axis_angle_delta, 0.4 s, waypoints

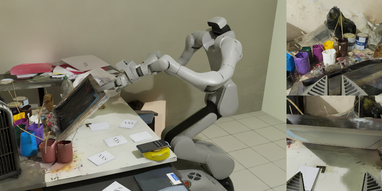R 499 -151 192, 88 16 -44, 18 -98 0, 103. L 636 60 271, 82 -38 -42, -42 -91 0, 20. Base. Camera 972 1638 812, -33 -88 -34, -94 35 0

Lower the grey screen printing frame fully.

right position: 0.0 0.0 0.0; rotation: 0.05 0.98 -0.20 0.1; gripper: 10.4
left position: -3.2 -0.2 -3.9; rotation: -0.52 0.81 -0.27 0.6; gripper: 1.9
base: 0.0 0.0 0.0
